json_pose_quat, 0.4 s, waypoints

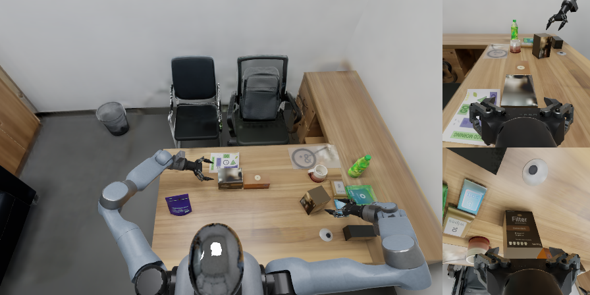R 369 -572 165, 50 43 -75, -53 84 12, 103. L 584 24 145, 2 -87 -49, -100 -2 -1, 102. Camera -89 -14 1349, 57 0 -82, -1 -100 -1
{"right": {"position": [0.369, -0.572, 0.165], "rotation": [0.319, -0.241, 0.904, 0.151], "gripper": 0.103}, "left": {"position": [0.584, 0.024, 0.145], "rotation": [0.350, 0.616, -0.605, 0.363], "gripper": 0.102}}

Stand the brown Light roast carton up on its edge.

{"right": {"position": [0.363, -0.560, 0.144], "rotation": [0.356, -0.208, 0.894, 0.175]}, "left": {"position": [0.583, 0.024, 0.144], "rotation": [0.348, 0.618, -0.607, 0.358], "gripper": 0.103}}
